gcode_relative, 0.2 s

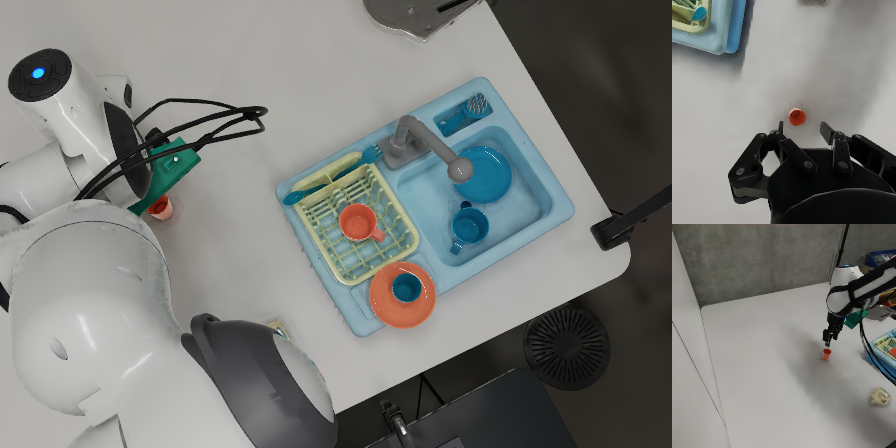R 671 73 124, -9 -2 -100, -32 95 1, 67. Camera 284 -49 1097, 22 -11 -97, -45 -89 0

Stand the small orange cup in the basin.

G91 G1 X2.7 Y3.0 Z-3.3 A0.0 B0.2 C0.3 S66.4
